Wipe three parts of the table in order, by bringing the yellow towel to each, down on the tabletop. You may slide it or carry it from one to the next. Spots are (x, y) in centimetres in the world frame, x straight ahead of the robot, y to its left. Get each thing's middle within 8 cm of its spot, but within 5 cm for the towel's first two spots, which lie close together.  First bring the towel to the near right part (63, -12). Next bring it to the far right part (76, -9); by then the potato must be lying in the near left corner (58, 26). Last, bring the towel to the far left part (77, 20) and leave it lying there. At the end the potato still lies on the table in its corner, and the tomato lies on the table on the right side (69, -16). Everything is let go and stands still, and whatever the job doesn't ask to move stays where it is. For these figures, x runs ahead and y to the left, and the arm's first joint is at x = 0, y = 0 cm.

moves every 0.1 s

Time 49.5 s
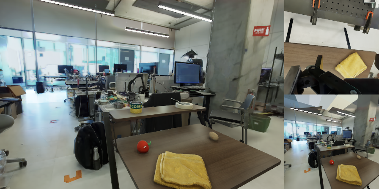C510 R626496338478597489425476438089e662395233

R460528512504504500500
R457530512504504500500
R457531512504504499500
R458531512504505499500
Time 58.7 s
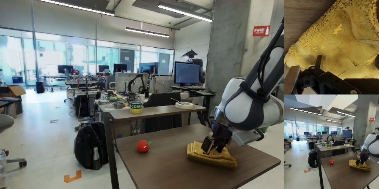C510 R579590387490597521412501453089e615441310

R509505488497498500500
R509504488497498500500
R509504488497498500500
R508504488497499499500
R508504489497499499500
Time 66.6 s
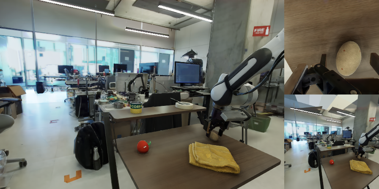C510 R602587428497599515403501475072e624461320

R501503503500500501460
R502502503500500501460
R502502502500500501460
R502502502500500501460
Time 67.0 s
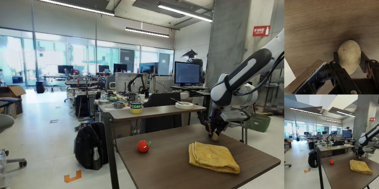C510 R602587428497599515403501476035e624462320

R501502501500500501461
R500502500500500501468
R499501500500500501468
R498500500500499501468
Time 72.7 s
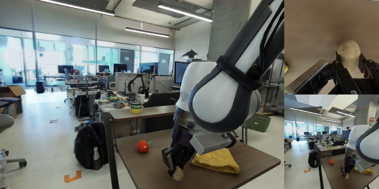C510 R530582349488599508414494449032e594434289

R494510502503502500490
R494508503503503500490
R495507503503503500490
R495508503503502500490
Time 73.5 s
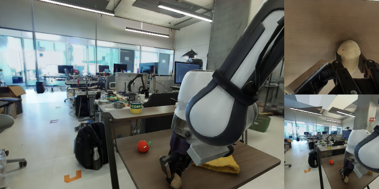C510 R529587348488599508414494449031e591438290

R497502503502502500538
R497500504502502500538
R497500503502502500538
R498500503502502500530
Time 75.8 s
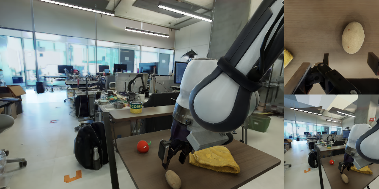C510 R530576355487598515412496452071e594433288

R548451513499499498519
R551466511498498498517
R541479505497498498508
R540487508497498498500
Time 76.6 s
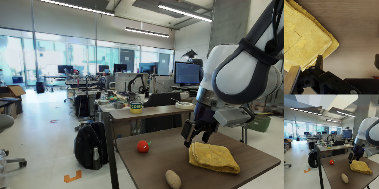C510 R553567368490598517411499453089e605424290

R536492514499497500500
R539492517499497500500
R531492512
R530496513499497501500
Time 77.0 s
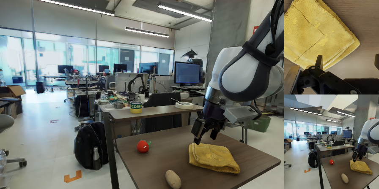C510 R564568374492598518412501453089e609423294

R529499513500497502500
R528501513500497502500
R527503513500498502500
R518502508
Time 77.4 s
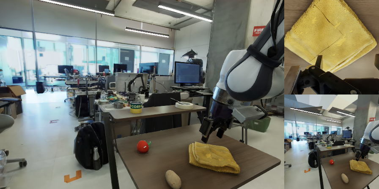C510 R573568379492598518412501453089e613424297

R512505506500498502500
R507508504500497502500
R506509504500497502500
R506509504499497502500
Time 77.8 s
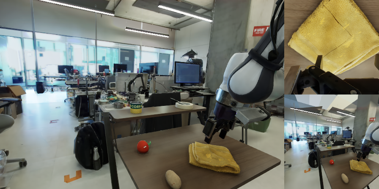C510 R577570381492598519412501453089e615425298

R506508505
R504507506
R503506507
R502506508
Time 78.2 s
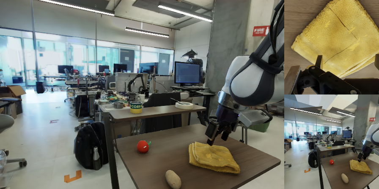C510 R579572381492598518412501453089e616426300

R501505507
R499503506
R497502505
R496501505
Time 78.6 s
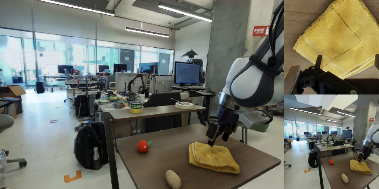C510 R580573382491598518412501452089e617427301

R496500504
R497500504
R499500503
hold
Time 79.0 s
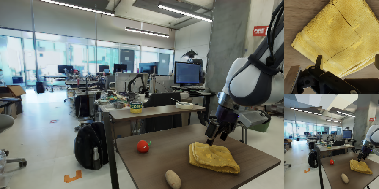C510 R579573383490598518413500451089e618427302

hold
R499500498
R499500498
hold
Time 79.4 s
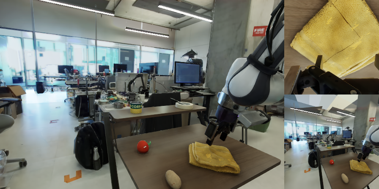C510 R579574383489598518413499451089e618428302

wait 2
R500514503
R499529506
R498532508
R498537509
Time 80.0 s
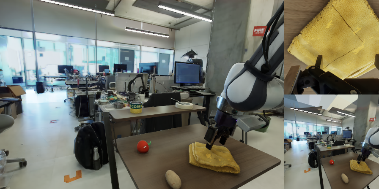C510 R579579383490598516413499451089e617431305

R498537509
R498535508
R498532507
R497521507
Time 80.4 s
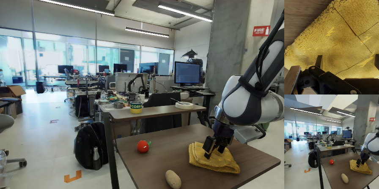C510 R579589384490598516413499451089e615439308

R497511507
R498507505
R500506503
R514507508
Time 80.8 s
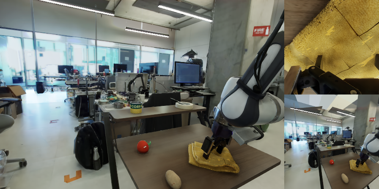C510 R578590385490598517413499451089e615440309

R528507513
R529506513
R538507515
R542507515
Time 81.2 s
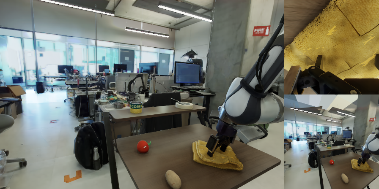C510 R586590390489598518413499451089e620441312

R539507513
R541507513
R538507511
R535507509
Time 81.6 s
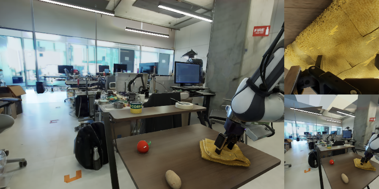C510 R597590395488598519412499452089e627441314

R529507507
R524507504
R520507503
R518507501
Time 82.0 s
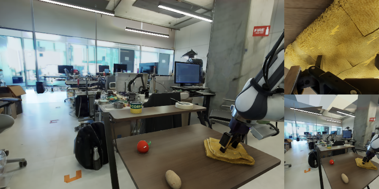C510 R603590398488597520412499452089e631442316

R516507500
R516507499498499498500
R515507499498499498500
R515507498498498498500
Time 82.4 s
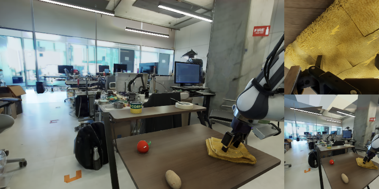C510 R607590400488597520412499453089e633442316

R515507499498498498500
R513507498498498498500
R510507496498498498500
R508507495498498498500
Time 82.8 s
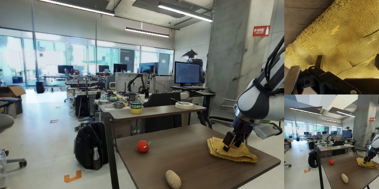C510 R608590401488597520412499453089e634442316

R506507495497498498500
R506507495498498498500
R506507495498498498500
R506507495497499498500
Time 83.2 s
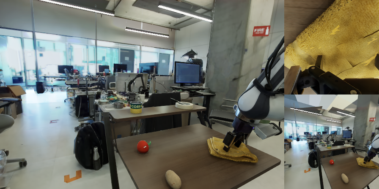C510 R609590401488597520412500452089e634442317

R506507495497499498500
R506507494497499498500
R506507495498499498500
R506507494498499498500
R506507494498499498500
R506507494498499498500
R506507495498499498500
R502508499498499498500
R498509504498499498500
R489508516498499498500
R481508527498499498500
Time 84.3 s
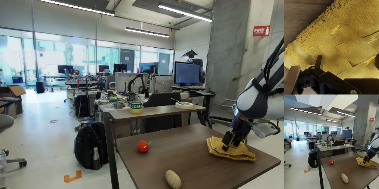C510 R608590403488597520412499452089e633444317

R481509525
R476509529
R474509532498501498500
R475509530498501497500
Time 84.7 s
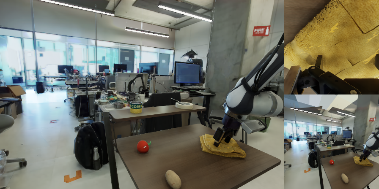C510 R601590411487597519413498450089e631449319

R475509532499501497500
R476509530499501497500
R477509528499501497500
R481509523499502497500
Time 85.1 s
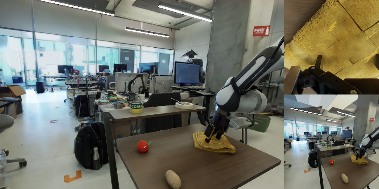C510 R595590420487597519413498450089e628456320

R484509520499502497500
R487509516499502496500
R488509513499501496500
R490509510499501496500
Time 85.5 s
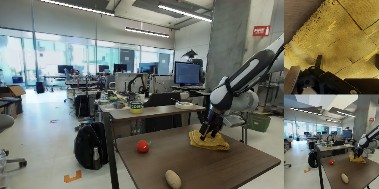C510 R591590425487597519413498450089e626461320

R491509508499501497500
R491509507499501497500
R492508506498502496500
R492508506498502496500
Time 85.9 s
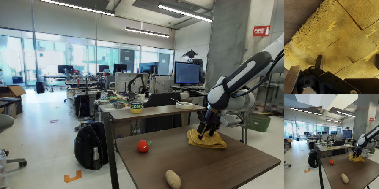C510 R589590428486597519413497450089e625464321

R493508503499502496500
R495508501499501496500
R496508498499501496500
R497508497499501496500
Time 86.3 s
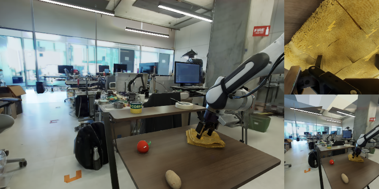C510 R588590429486597519413498450089e625466321

R498508496499501496500
R498508496499501496500
R498508496499501496500
R498508496499501496500
R498508496499501496500
R498508496499501496500
R498508496499501496500
R498508496499501496500
R498508496499501496500
R494505494499501496500
R490502493499501496500
R478503488498501496500
R467503484498502496500
R457504479498502496500
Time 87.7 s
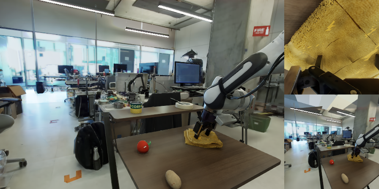C510 R583590428486597519413498450089e622466320

R451504477498502496500
R460504479499501496500
R464505481499501496500
R470505483499502496500
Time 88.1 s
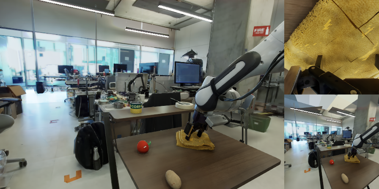C510 R570590423486597519414498450089e616466318

R473505485499502497500
R477505486499502497500
R479505487499502497500
R482505489499502496500
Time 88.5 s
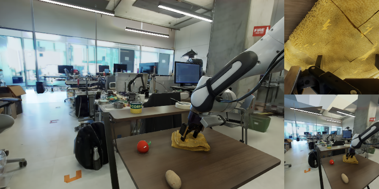C510 R564590420486597519414497450089e613466317

R485505490499502496500
R486505490499502496500
R487505490499502496500
R488505490499502496500
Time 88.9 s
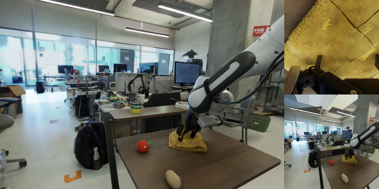C510 R561590419486597519413498450089e611467316

R488505490499502496500
R489505490499502496500
R492505491499502496500
R495505492498501497500
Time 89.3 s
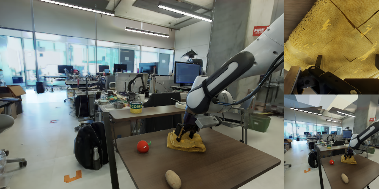C510 R558590419487597519413498450089e610467315

R496505492498501497500
R497504493498501497500
R497504493498501497500
R497504493498501497500
R497504493499502497500
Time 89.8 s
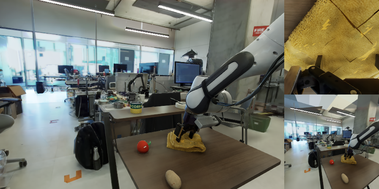C510 R558590418487597519413498450089e610468315

R498504494499501497500
R499504494
R500504495
R500504495
R500504495
R500504495
R500504495
R500504495
R500504495
R500504495
R500504495
R500504495
R497487494499506500500
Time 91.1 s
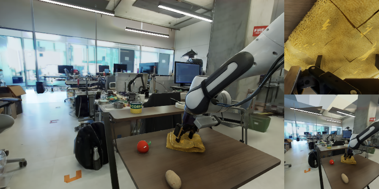C510 R557590418488598519413499451089e609467315

R494470492498510502500
R487449488497516504500
R483428485497520506500
R472422477496523507500
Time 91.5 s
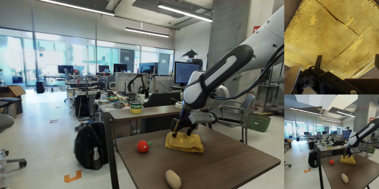C510 R552583417486597520407494464089e607463313

R480436478497517505500
R475444471496519505500
R474461469497518505500
R470472468497518505500
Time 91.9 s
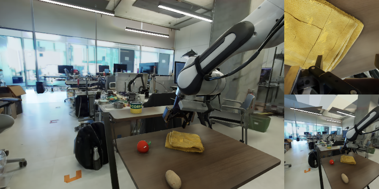C510 R541570411484597519403488480089e603453308

R467478469497517505500
R477481478499513504500
R477481481499513504500
R475482482500514505500
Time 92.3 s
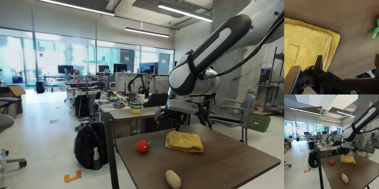C510 R531570403484597518401485493089e598452304

R469482480500515506500
R475483485501512505500
R472487485501513506500
R473491487501514506500
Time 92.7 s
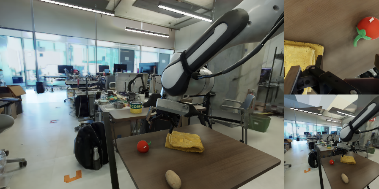C510 R521569396482597518402481504089e594452300

R473494489501514506500
R475495491502513505500
R482494498503509505500
R484494502503508504500
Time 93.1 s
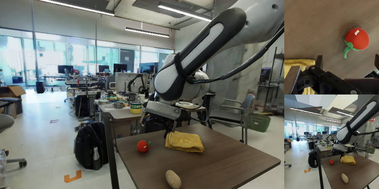C510 R515572391482597519403479513089e590454297

R487495505503507504500
R488495506503507504500
R487495506503506505500
R488494505503506505500
